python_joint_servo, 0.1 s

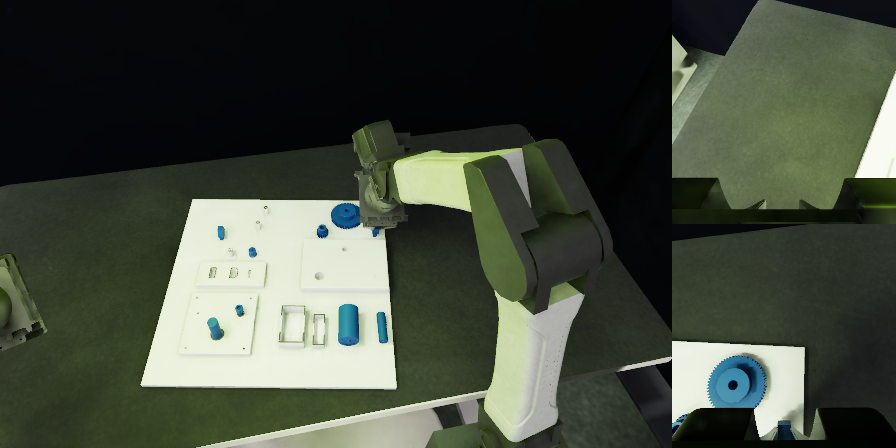R joints 12 108 69 -17 11 17, 427 -182 33, 58 -7 -81, -14 -99 -2, 10. L joints 19 57 51 -43 0 0, 237 330 157, 62 21 -76, 32 -95 0, 31. Camera -115 1 703, 64 -13 -76, -19 -98 0
right.servo_j([0.203, 1.889, 1.200, -0.288, 0.184, 0.294])
right.gripper.move(0.010)
left.servo_j([0.325, 0.993, 0.884, -0.759, 0.002, 0.006])
left.gripper.move(0.031)

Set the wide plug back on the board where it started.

right.servo_j([0.204, 1.854, 1.225, -0.346, 0.185, 0.295])
right.gripper.move(0.032)
